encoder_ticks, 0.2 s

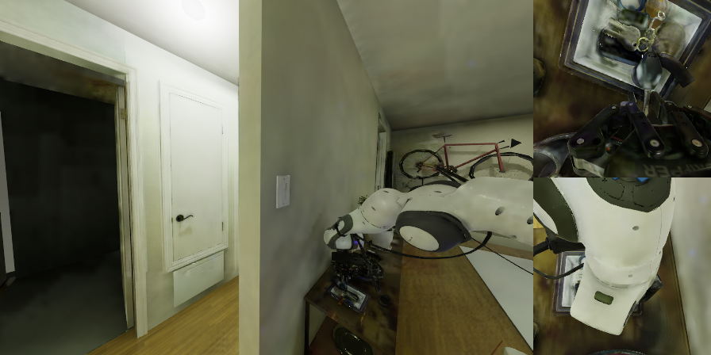R joints -11 73 -31 -73 41 133 19, 591 -391 40, -3 -1 -100, 95 32 -4, 29. Camera 364 477 643, 69 -72 -6, -73 -69 1
1928,2874,1697,1221,2512,3562,2262,29

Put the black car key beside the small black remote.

1917,2872,1712,1220,2529,3580,2248,25
